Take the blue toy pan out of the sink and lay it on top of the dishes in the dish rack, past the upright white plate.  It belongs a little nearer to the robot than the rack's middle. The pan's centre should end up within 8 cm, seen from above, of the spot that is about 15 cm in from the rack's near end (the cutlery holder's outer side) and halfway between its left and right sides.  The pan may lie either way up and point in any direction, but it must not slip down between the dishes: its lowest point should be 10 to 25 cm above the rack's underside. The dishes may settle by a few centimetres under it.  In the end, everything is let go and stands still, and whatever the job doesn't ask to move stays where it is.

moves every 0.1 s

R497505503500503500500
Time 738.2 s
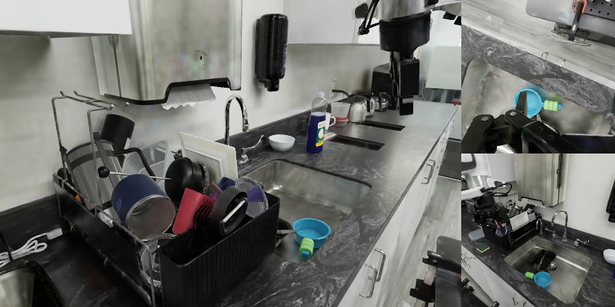C520 R585530391526596512468521408087e660442311

R494510506501505501500
R488522512501511501500
R482531518502517502500
R486528516501515501500
R483531518501517501500
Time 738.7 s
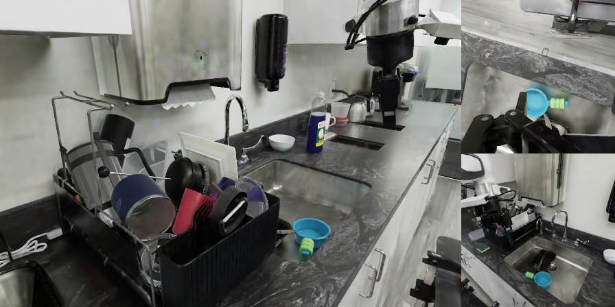C520 R581538395526596511456522413087e654440316

R480532519501520502500
R482525517501518502500
R480528518501520501500
R478531520502522501500
R481524515501518501500
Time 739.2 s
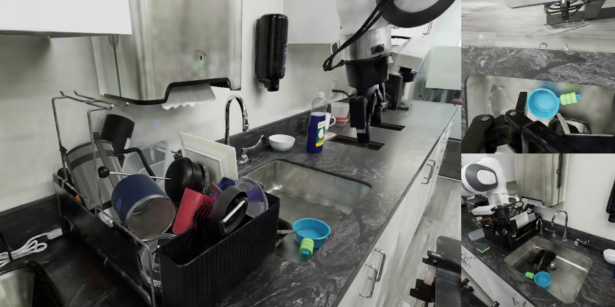C520 R576548401527596507437523426087e643437324

R480527516501520501500
R479529518502522501500
R477533521502526501500
R476537522502527501500
R475540522502528501500
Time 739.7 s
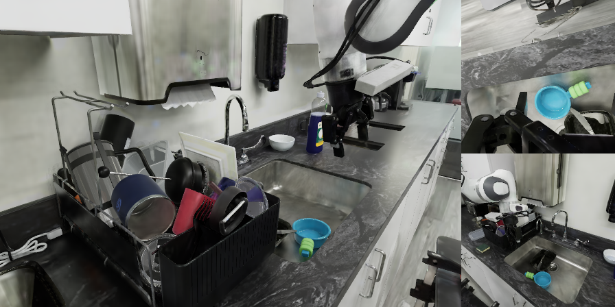C520 R569560407527596503419524447087e631438335

R475541521502528500500
R476542520502528500500
R477542519502529499500
R479543518502529499500
R480544518502529499500
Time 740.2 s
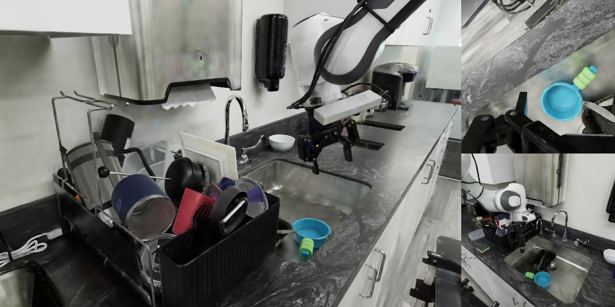C520 R563573412528596498407526475087e618442347

R481545518503528499500
R482546518503528499500
R483548517503528498500
R484549516502528498500
R488537512502521498500
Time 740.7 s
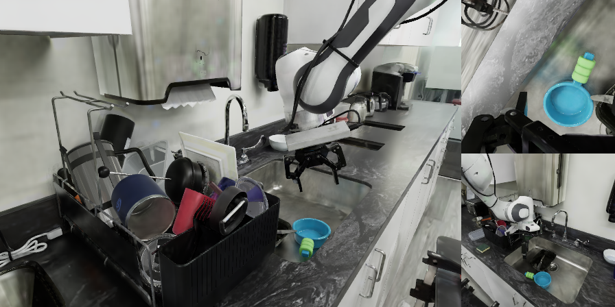C520 R557591418528596492405528511087e606450359

R489537511502520498500
R489539510502521498500
R490533508502518498500
R490538507502518498500
R491542507502518497500
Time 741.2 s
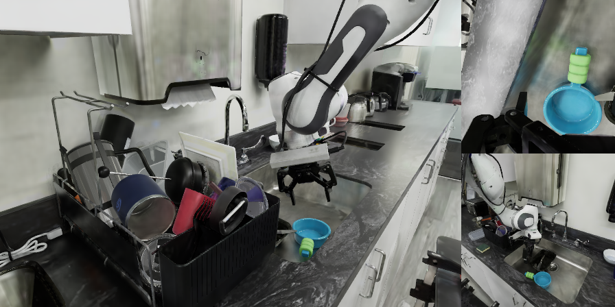C520 R555603420528595488409530530087e599458366

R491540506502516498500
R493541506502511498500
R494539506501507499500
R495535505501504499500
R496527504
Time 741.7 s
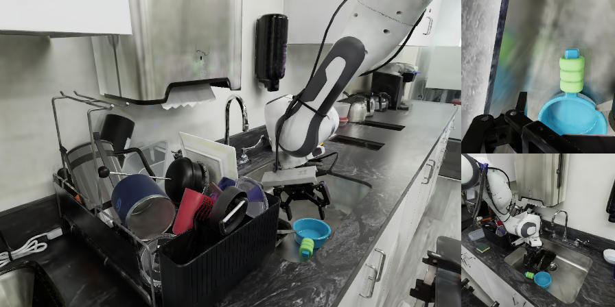C520 R553618421528595486414531541087e592468372

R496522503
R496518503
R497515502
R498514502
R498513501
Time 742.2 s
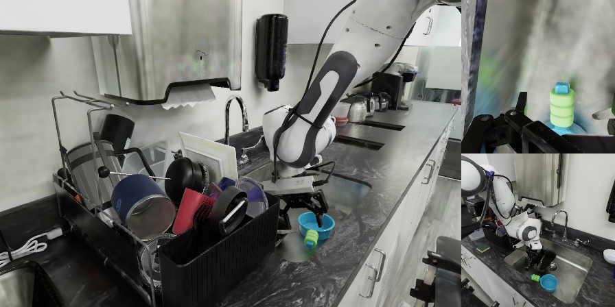C520 R553623422528595486414531541087e590472374

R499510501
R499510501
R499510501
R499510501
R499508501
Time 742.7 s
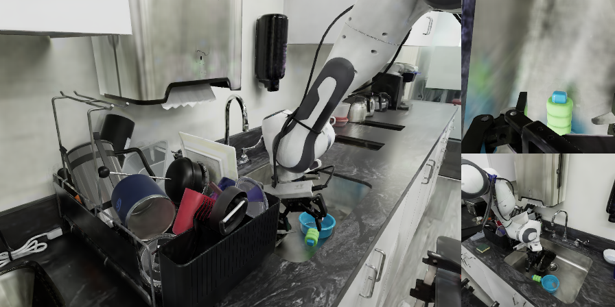C520 R553626422528595486414531541087e588474375

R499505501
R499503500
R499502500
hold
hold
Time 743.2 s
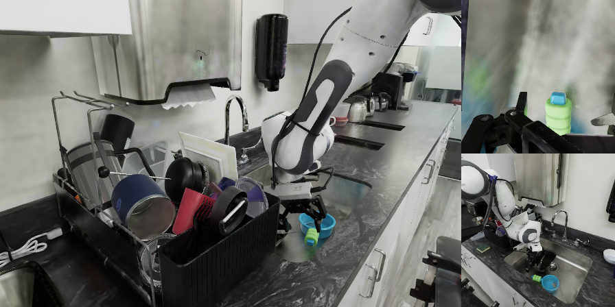C520 R552628422528595486415531543087e588475375

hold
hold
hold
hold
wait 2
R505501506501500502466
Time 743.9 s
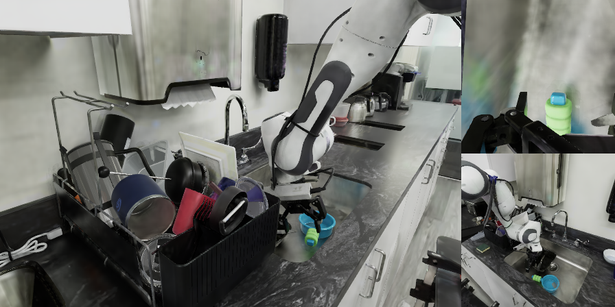C520 R552628422528595486415531543086e588475375

R510501511502499504466
R519503520503499508469
R527504525504498512478
R530511523504497513487
R529514517504497513500
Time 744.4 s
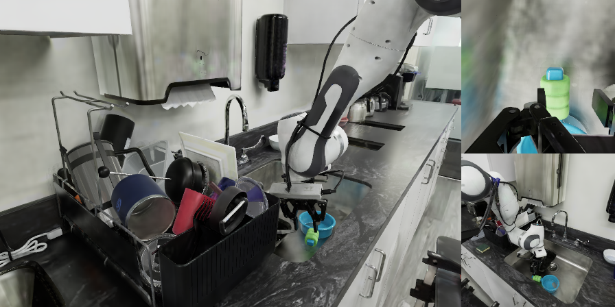C520 R557631431519598492413520545053e590475378

R522514509503497511500
R512515499501497508500
R503515493499497505500
R499514491499497503500
R497512492499497502500
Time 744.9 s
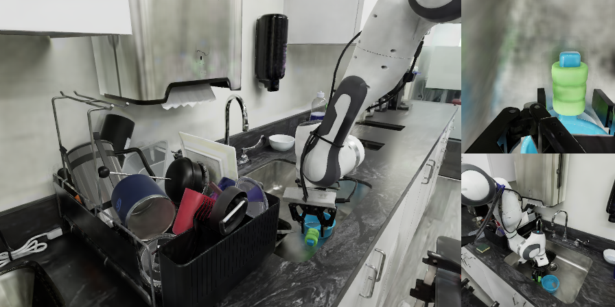C520 R563637435511599496412511545053e594477383

R498510494498497502500
R498508495498497502500
R498507497499497502500
R497508497499498502500
R498508497499498502500
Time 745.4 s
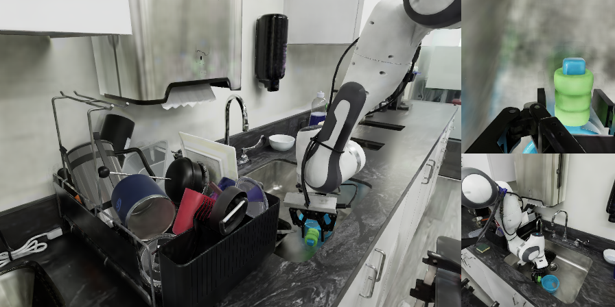C520 R564640434511599497411511545053e593479383

R498506498498498501500
R497504498498498501500
R497501499498498501460
R497500498498498501460
R498500497498498501460
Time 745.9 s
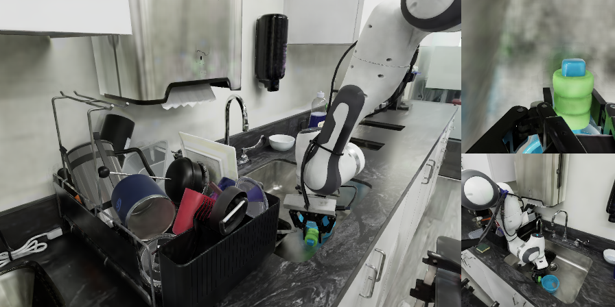C520 R563641434511599497411511545039e592481384

R498500497498498501460
R499500496498498501464
R499500497498498501464
R500500497499499501464
R500500497
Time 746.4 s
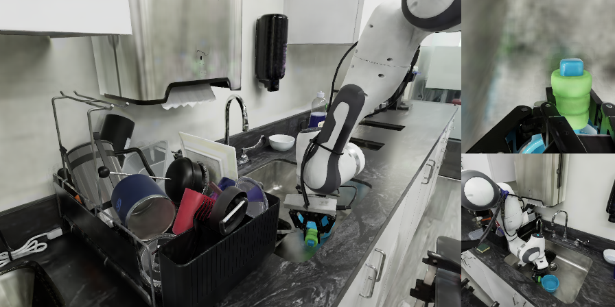C520 R563642434510599496410510543036e593481385

R500500498
R500500498
R500500498
R500500498
R501499498
R502499499
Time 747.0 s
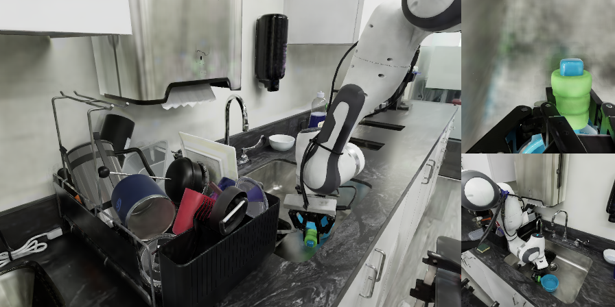C520 R562642433509599495410510543036e593481385

R502499500
R502499500
R502499500
R502499500
R502499500
R502499500
R502499500
R502499500
R502499500
R502499500
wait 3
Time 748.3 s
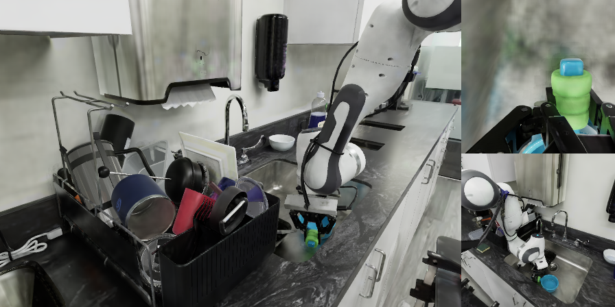C520 R563642433509599495410511543036e594480384

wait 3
R499491501
R499483501
R498464501
R498446500
R498429497499496500490
R498419494499492500490
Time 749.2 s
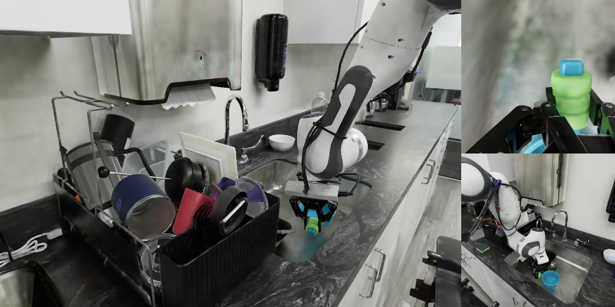C520 R562629434509600496410509542036e597471380

R497414490499486501490
R496414485499481501490
R494416481499477501490
R492418478499474501490
R490420477500472502490
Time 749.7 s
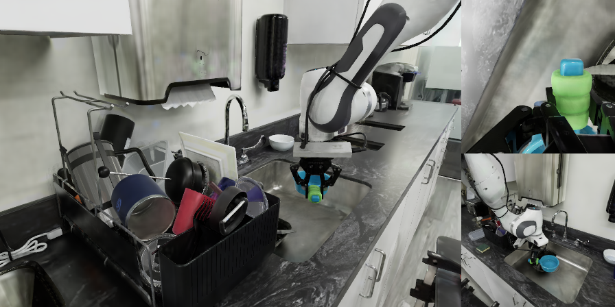C520 R559599430506600497402507520036e608453366

R489422477500471502490
R489426477501471501490
R488428476501471501490
R486431475501472501490
R484432475501472502490
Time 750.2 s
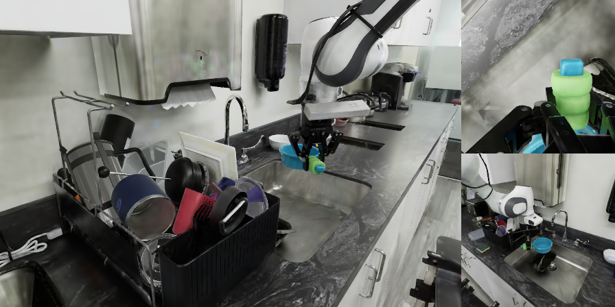C520 R554576422505600499401504489036e618443351

R482433474501472502490
R480433473501472502490
R477433469502472502490
R474434468502472502490
R468437463502472502490
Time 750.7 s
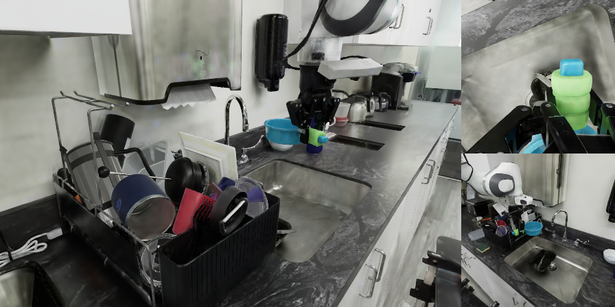C520 R546551410502600502412502452036e627438336

R463440460502472501490
R462452462501476501490
R463463465501479501490
R464471468501482501490
R473480480500487500490
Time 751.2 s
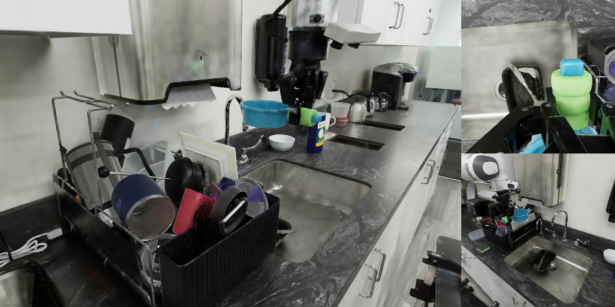C520 R534537394499600504428502430036e632437329

R472484479500491500490
R469486477500492500490
R464487472500493500490
R469489478500494500490
R466492476
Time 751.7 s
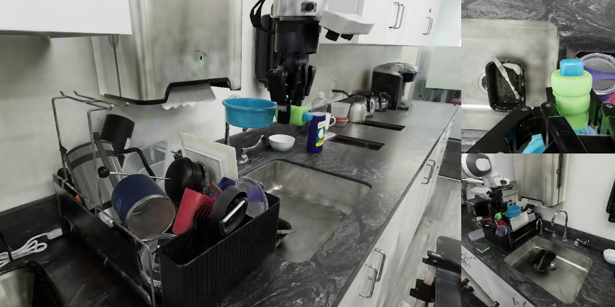C520 R527534385499600505436503424036e631437328

R464494475
R460496471
R465496477
R464496476
R463496475
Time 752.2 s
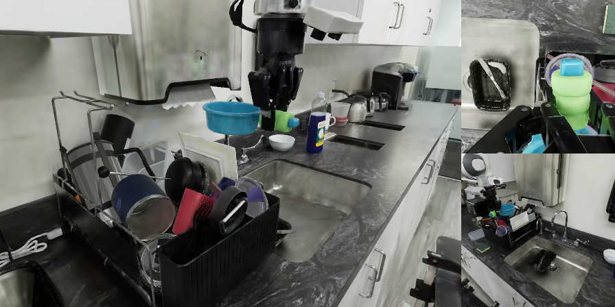C520 R517534373498600504437502422036e627438328

R459496472
R465496478
R465499478
R463502478
R460504475
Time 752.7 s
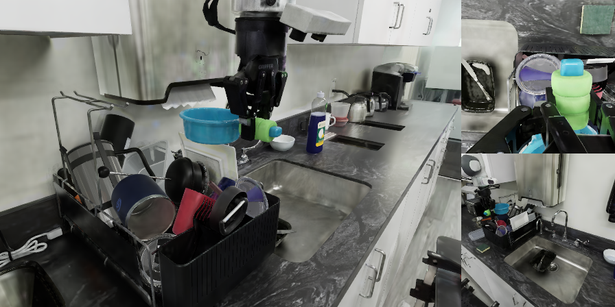C520 R508535362498600503437501423036e622439330

R460510476
R462514479
R465516485
R470512492
R472510496
